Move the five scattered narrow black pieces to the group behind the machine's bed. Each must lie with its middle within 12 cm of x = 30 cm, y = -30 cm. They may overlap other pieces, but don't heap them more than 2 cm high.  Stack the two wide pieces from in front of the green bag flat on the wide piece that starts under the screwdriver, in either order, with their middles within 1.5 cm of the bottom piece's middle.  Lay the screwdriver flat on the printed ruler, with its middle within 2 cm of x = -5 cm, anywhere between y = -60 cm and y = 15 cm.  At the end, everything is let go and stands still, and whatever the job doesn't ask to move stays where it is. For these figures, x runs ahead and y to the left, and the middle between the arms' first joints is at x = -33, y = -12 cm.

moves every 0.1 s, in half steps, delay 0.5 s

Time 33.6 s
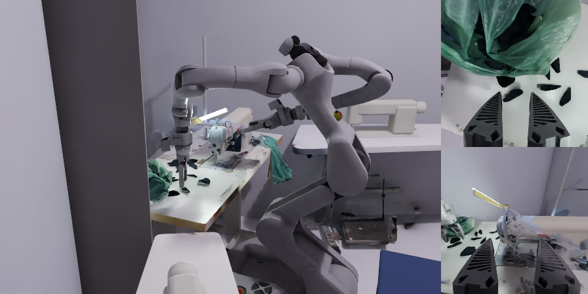C520 R535662755414537534536500593119e669591678 L459705680499600500505500600077e476566616

L495502487500490500500
L495502487500490500500
L495502489499492498500
L496502491499492498500
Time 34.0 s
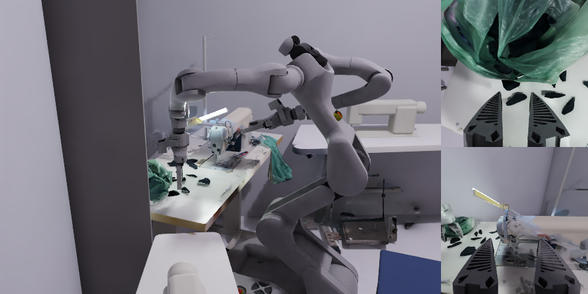C520 R535662755414537534536500593119e669591678 L456705678500600500497500600077e476568612

L499500492499494498500
L502500495
hold
hold
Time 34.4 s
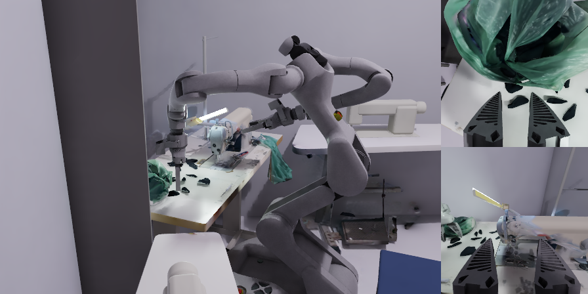C520 R535662755414537534536500593119e669591678 L454705676499600501491499600077e476569610

hold
hold
hold
hold
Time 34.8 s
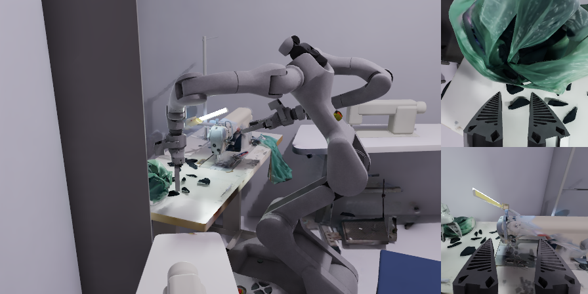C520 R535662755414537534536500593119e669591678 L454706675500600500488500599077e476570609

L496510500500500500492
L493518499500500500492
L491520499500500500495
L494518500
L494514500
L496512500
L494512500
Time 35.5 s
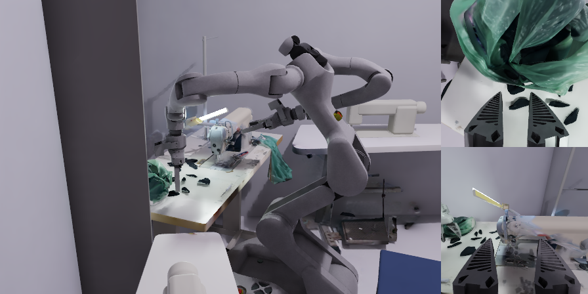C520 R535662755414537534536500593119e669591678 L453707674500600500487500599068e476571609

L496512500
L496512500
L496512502
L496508502
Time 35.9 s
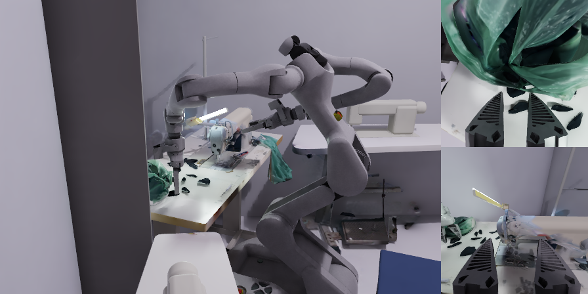C520 R535662755414537534536500593119e669591678 L453710674500600500487500599068e476573610

L496504502
hold
hold
hold
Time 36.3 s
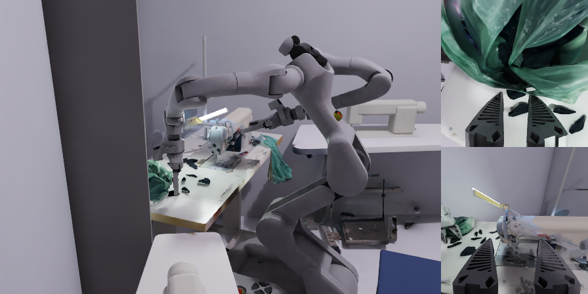C520 R535662755414537534536500593119e669591678 L452712674500600500487500599068e476574611

L498502501501502502495
L498502501500502500495
L501502502500502500495
L500500500500500500495
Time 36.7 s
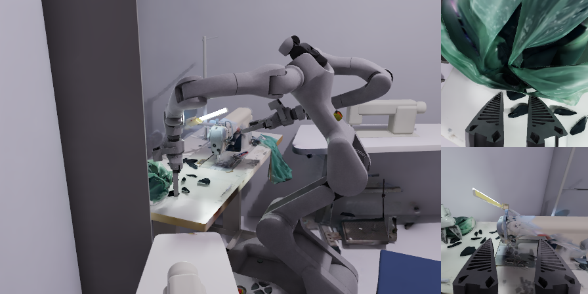C520 R535662755414537534536500593119e669591678 L452712674500600500487500599068e476574611

L501500502500500500495
L500500500500500500495
L500500500500500500495
L500500500500500500495
L500500500500500500495
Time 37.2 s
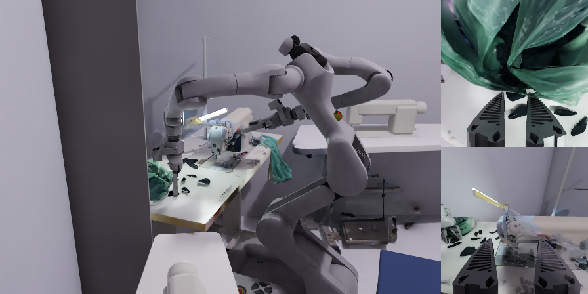C520 R535662755414537534536500593119e669591678 L452712674500600500488500599061e476574612

L500500500500500500495
L500500500500500500495
L500500500500500500495
L500500500500500500509
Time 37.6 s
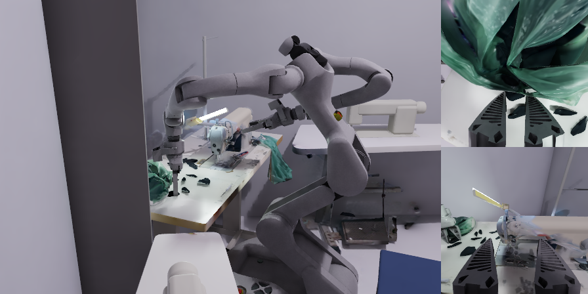C520 R535662755414537534536500593119e669591678 L452712674500600500488500599051e476574612

L503480503500502500500
L507460506500506500500
L526454522500512500500
L545458535500516500500
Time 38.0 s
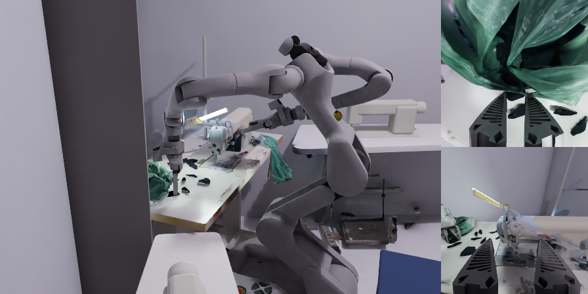C520 R535662755414537534536500593119e669591678 L452712674500600500488500599049e476574611

L535474527500512500500
L538486530500512500500
L550492538500514500500
L560492546500518500500
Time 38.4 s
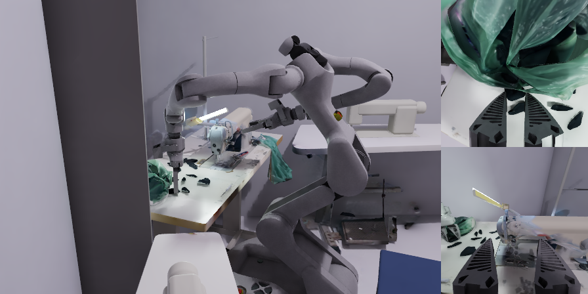C520 R535662755414537534536500593119e669591678 L454707676500600500492500600049e476571611

L539494531500512500500
L539496531498516501500
L548498538498522501500
L560498546500528500500
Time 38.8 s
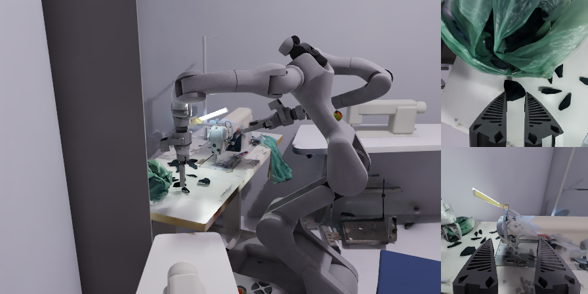C520 R535662755414537534536500593119e669591678 L463704683500600500502500600049e476569614

L541500531500520500500
L540504529498524501500e505490543
L541504531498530501500e508486551
L529500529500526500500
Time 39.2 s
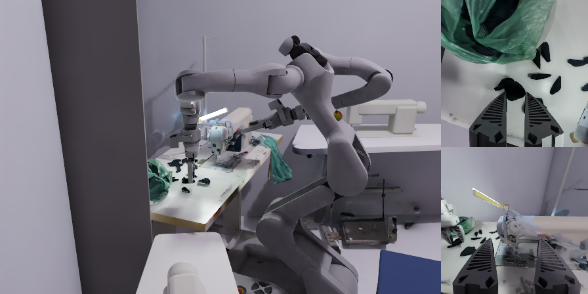C520 R535662755414537534536500593119e669591678 L471703689500600500511500599049e476569619

L523504523500528500500
L521508519500530500500
L519508514500526500500
L515510509500518500500e509484533
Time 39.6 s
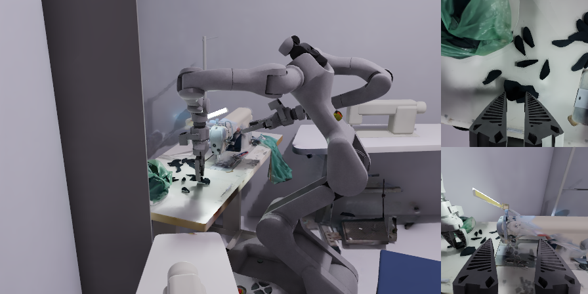C520 R535662755414537534536500593119e669591678 L480704696500600500527500596049e476568626

L511512506500512500500e511484532
L505506511500510500500
L506506508500510500500
L503504503
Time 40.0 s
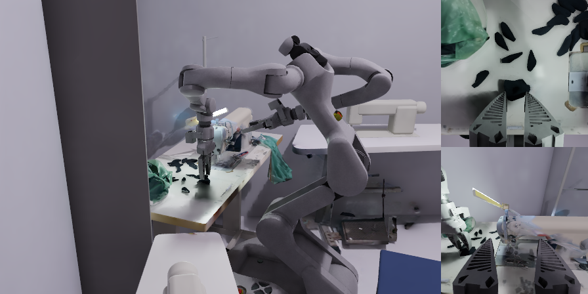C520 R535662755414537534536500593119e669591678 L485705701500600500547500588049e478567634

L503506501
L500510500e506494515
L500512500e507494517
L498506505
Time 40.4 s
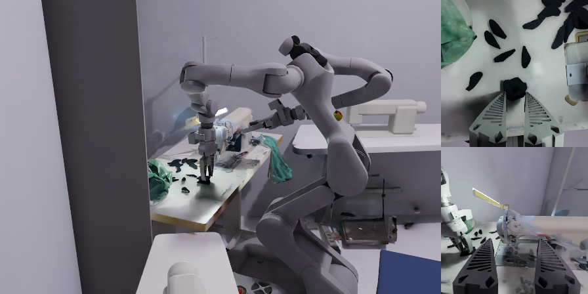C520 R535662755414537534536500593119e669591678 L487707702500600500554500584049e479566638

L499504503
hold
hold
hold
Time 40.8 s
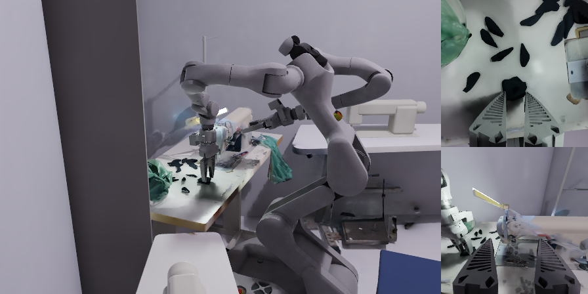C520 R535662755414537534536500593119e669591678 L488709702500600500555500583049e479566640

hold
L500500500500498500514
L500498500500498500512
L499488498500500500507
L496478495
L485474485500506500500
L474474474500508500500
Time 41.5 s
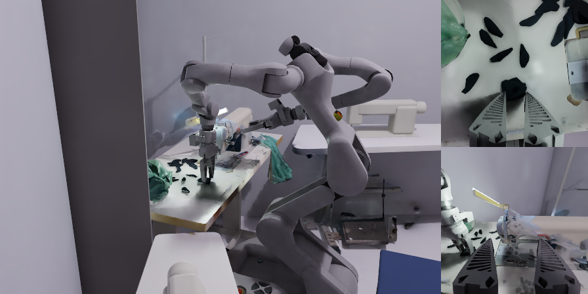C520 R535662755414537534536500593119e669591678 L487709702500600500555500584052e480565641

L460482460500514500500
L450490452500518500500
L441494447499518503500
L457494464501512502500
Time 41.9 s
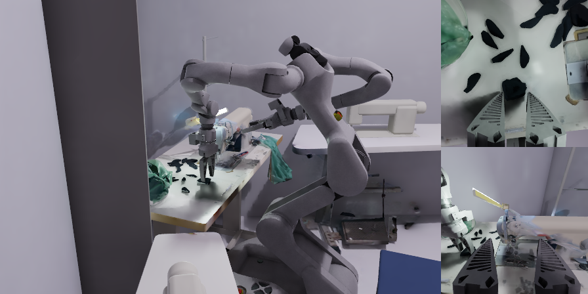C520 R535662755414537534536500593119e669591678 L486706701500600500555500583060e480564639

L459496465500518500500
L455500460500526500500e500492485
L456502458498524501500
L476498478500512500500
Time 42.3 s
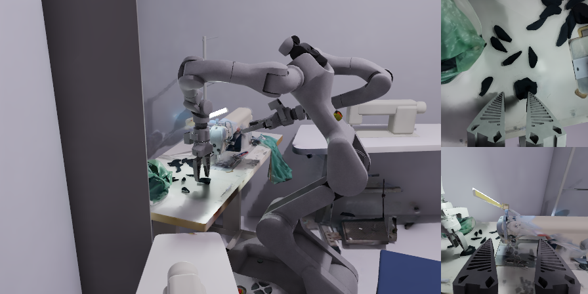C520 R535662755414537534536500593119e669591678 L479705693500600500563500578060e479561634

L479498481500516500500
L476500478501524502500
L476500478501524502500
L486498488500514500500
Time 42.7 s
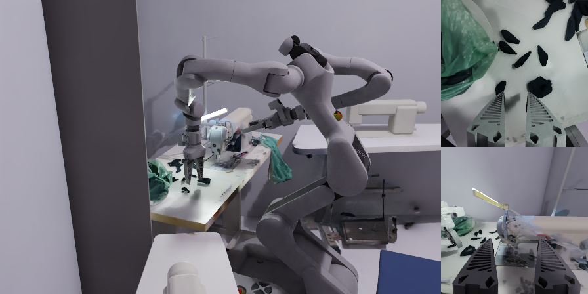C520 R535662755414537534536500593119e669591678 L471705685500600500575500566060e478559630

L488498492500510500500
L485498491498512501500
L487500490498512501500
L488500492500510500500e498506490
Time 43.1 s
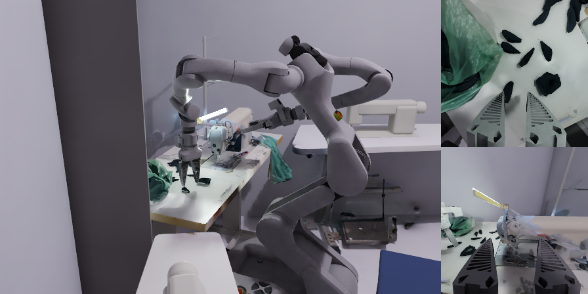C520 R535662755414537534536500593119e669591678 L467705681500600500582500557060e478559628

L491500493500508500500e496506486
L491502489500508500500
L491502489500508500500
L492500492
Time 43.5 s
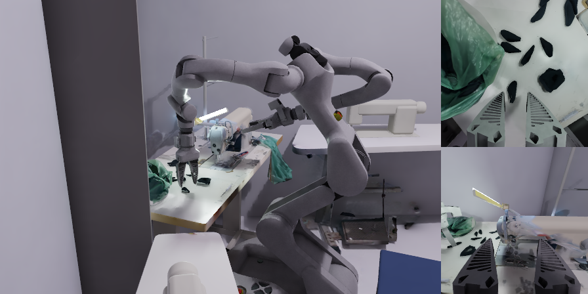C520 R535662755414537534536500593119e669591678 L464705679500600500587500549060e478559627

L497498497
L496498500
hold
hold
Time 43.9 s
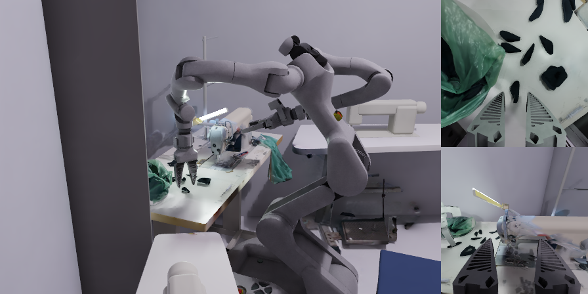C520 R535662755414537534536500593119e669591678 L463706678500600500590500544060e478560626

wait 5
L497510503500502500483
L497518508500502500483
L499522507500500500492
L499518507
L499514507
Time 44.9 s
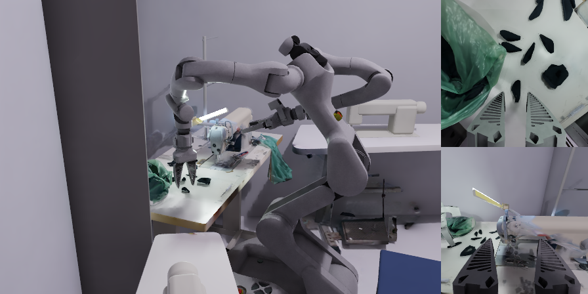C520 R535662755414537534536500593119e669591678 L462705677500600500590500543060e477561626

L500512506
L500510506
L499512507
L499512507
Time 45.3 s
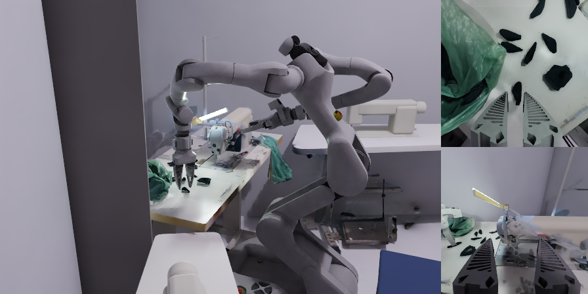C520 R535662755414537534536500593119e669591678 L461709678500600500590500543042e477562627

L499510507
L500506506
L500502504
L502502504
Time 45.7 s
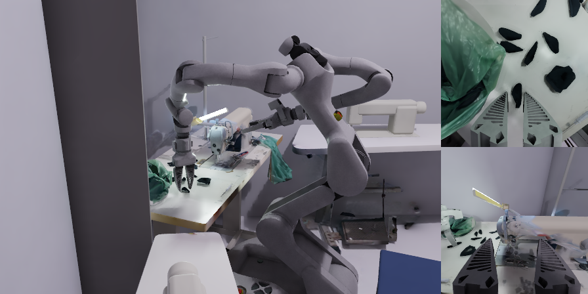C520 R535662755414537534536500593119e669591678 L461711678500600500590500543042e477564628

hold
hold
hold
hold
